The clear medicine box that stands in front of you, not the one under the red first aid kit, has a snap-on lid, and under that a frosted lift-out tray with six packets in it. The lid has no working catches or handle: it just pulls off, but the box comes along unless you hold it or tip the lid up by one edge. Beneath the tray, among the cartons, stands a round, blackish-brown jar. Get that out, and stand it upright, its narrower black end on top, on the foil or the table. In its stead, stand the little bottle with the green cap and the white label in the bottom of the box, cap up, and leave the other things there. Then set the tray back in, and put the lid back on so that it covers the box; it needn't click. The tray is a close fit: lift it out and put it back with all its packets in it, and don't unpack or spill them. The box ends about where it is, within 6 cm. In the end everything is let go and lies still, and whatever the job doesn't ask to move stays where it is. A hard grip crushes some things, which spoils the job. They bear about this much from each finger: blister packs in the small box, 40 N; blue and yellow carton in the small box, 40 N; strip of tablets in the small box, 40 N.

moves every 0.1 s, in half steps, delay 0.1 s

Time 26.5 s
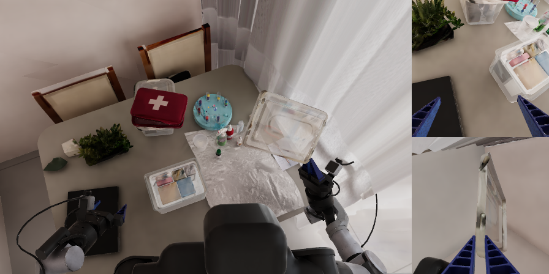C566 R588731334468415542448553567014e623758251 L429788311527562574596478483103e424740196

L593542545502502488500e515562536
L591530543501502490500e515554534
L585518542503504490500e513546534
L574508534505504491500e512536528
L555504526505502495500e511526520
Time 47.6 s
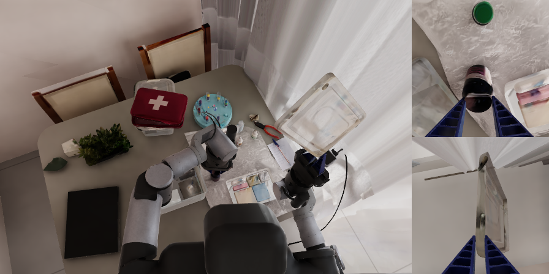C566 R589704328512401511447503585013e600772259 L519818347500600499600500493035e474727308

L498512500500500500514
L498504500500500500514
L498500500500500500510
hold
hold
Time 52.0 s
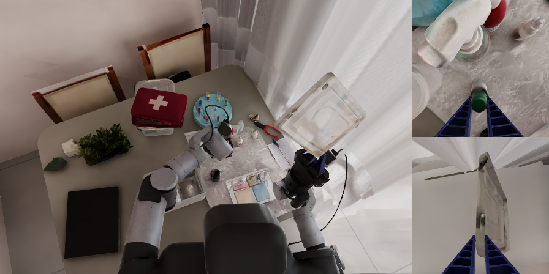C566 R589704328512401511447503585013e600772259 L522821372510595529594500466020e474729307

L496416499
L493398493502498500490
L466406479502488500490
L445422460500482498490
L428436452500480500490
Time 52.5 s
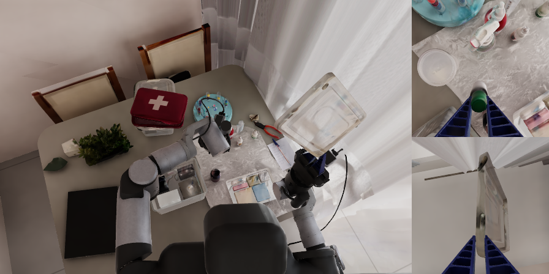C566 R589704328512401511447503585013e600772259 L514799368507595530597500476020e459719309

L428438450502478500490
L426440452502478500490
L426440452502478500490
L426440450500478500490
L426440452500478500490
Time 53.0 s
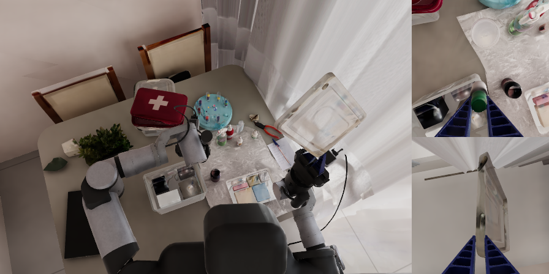C566 R589704328512401511447503585013e600772259 L493784355500595531600500499020e437709304

L426438453502476500490e435450461
L426438452502476500490e438450455
L429446456502480500490
L439452461502482500490
L466472479500490500490
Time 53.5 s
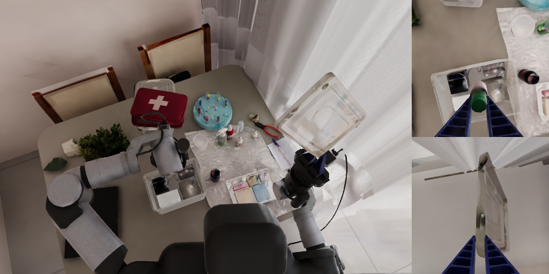C566 R589704328512401511447503585013e600772259 L474770342493595530598500520020e422699295

L494490497
hold
L502496502
L502496502
hold
hold
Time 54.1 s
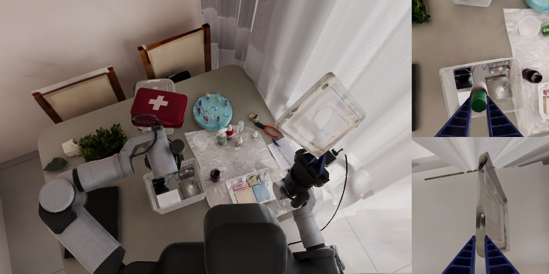C566 R589704328512401511447503585013e600772259 L473769342493595530598500521020e420699293

hold
L499520504e502508502
L498570512502498500490e505530509
L495628509e506556513
L495658493e508570513
L497648479e509568509
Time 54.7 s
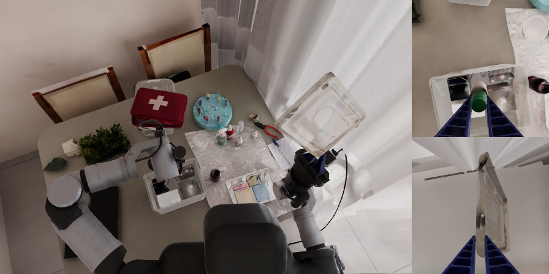C566 R589704328512401511447503585013e600772259 L473790345493594533598499522020e421705294

L499600478496502501490e507546505
L500542486e504520503
L498510498
hold
hold
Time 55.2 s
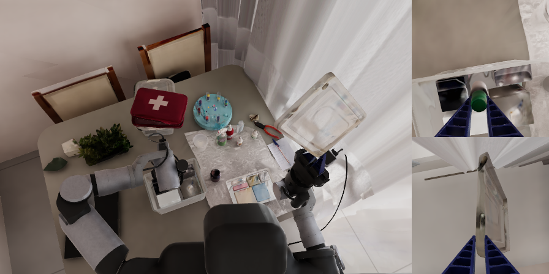C566 R589704328512401511447503585013e600772259 L473802342493595531598500521020e422713296

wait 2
L500510498
L500520498
L500524498
L498524498
L498524498
L498524498
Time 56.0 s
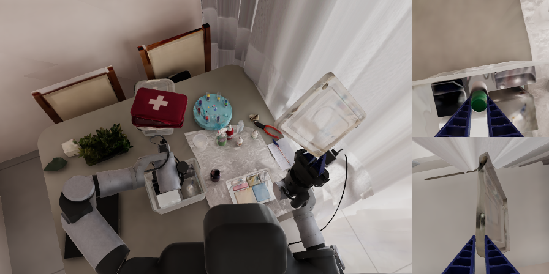C566 R589704328512401511447503585013e600772259 L473808342493595531598500521020e423716296

L500524498
L500524498
L498524498
L498524498
L498524498
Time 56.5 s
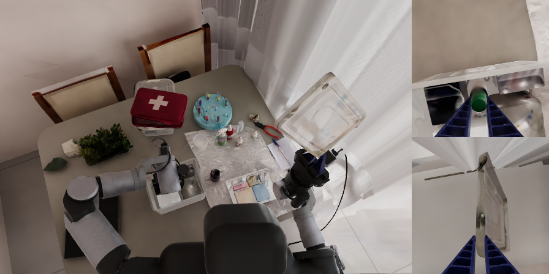C566 R589704328512401511447503585013e600772259 L473813342493595531598500521020e424719296

L498524498
L498524498
L500524498
L500524498
L498524498
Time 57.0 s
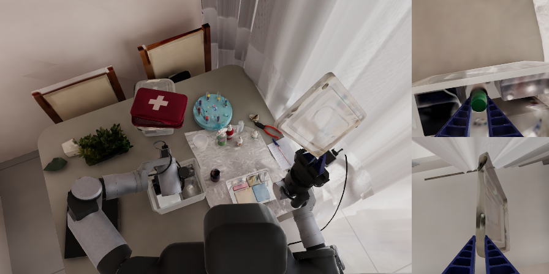C566 R589704328512401511447503585013e600772259 L473819342493595531598500521020e425722296

L498516498498498500514
L498506498498498500510
L500500500500500500506
hold
hold
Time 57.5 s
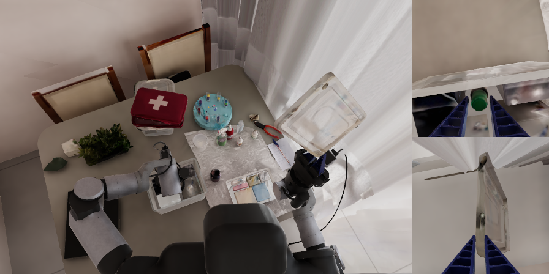C566 R589704328512401511447503585013e600772259 L473821342493595531598500521030e425722296

hold
L500478500
L500456500
L499426504
L502408502
L533414496495498493500
L562430486487496488500
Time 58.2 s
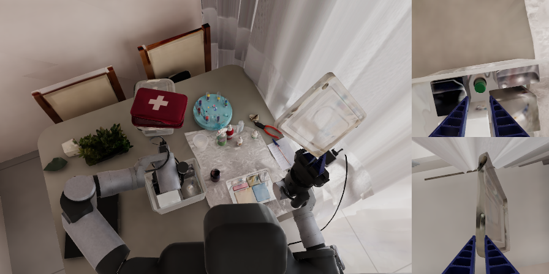C566 R589704328512401511447503585013e600772259 L475804341494596528597499523030e424715297

L577440484484496486500
L579444485482496483500
L581446485482494483500
L581446485484494486500
L573450486486494486485
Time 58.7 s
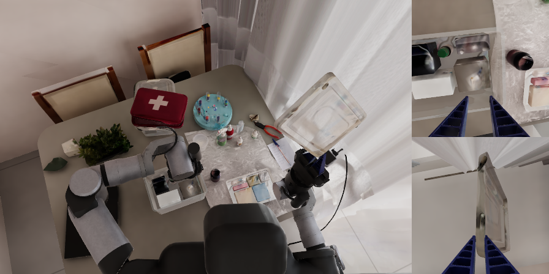C566 R589704328512401511447503585013e600772259 L496790335508599511596490528030e431711302

L562456486486494488485
L533476494493496493492
L510492503
hold
hold
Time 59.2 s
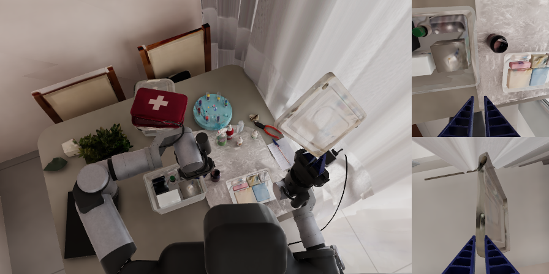C566 R589704328512401511447503585013e600772259 L504785333513599505594486531015e438711305

hold
L508510501e508506503
L530538502498498500500e529522512
L557576496e556542520
L576606488496498501500e574558520
L588620476e589564516
L587620468e590564508
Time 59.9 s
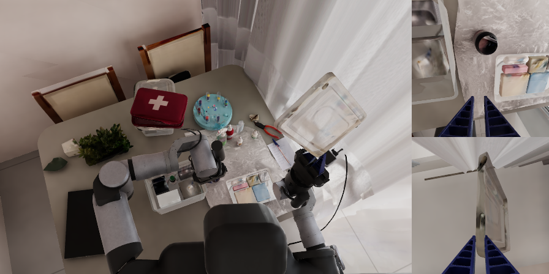C566 R589704328512401511447503585013e600772259 L521804331514599504594486532015e450720308

L580606464500502502500e583558499
L563584466502504502500e568546493
L537550477e541528494
L512520489e514510498
L500506500
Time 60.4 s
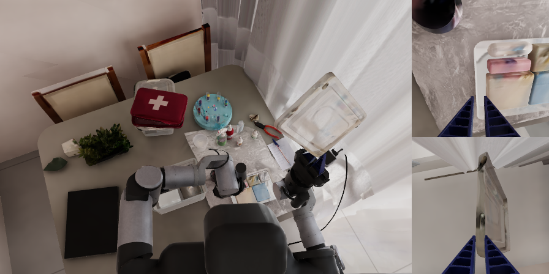C566 R589704328512401511447503585013e600772259 L535822325513599505594486530015e465730308

hold
hold
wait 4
L500512498
L500524498
L498520498
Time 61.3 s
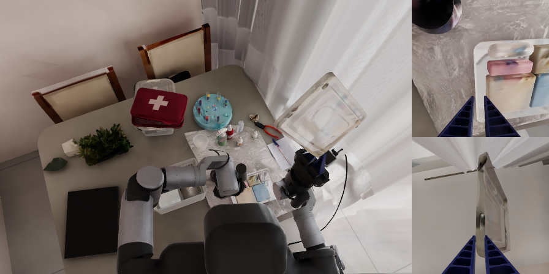C566 R589704328512401511447503585013e600772259 L535824325513599505594486530015e466732307

L498520500
L500524500
L498530498
L498518500500500500485
L498506500500500500485
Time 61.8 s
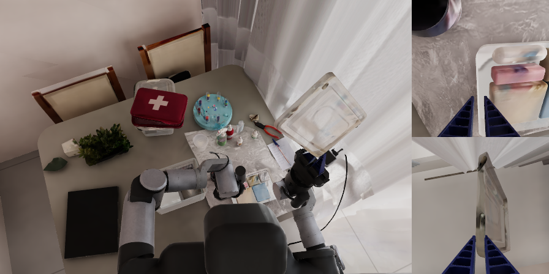C566 R589704328512401511447503585013e600772259 L535830324513599504594486530004e467734306

hold
hold
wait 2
L500478500
L500454500
L502424502
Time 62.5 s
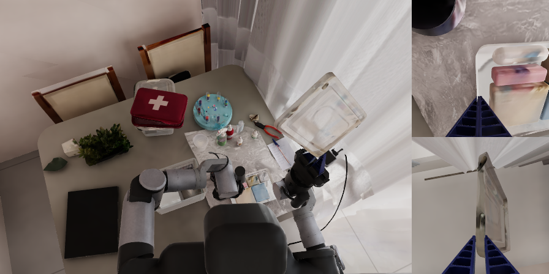C566 R589704328512401511447503585013e600772259 L534826324512599504594487530002e464732307

L498408502
L471412502
L448424499500498498499
L428436498
L426442498502498498499
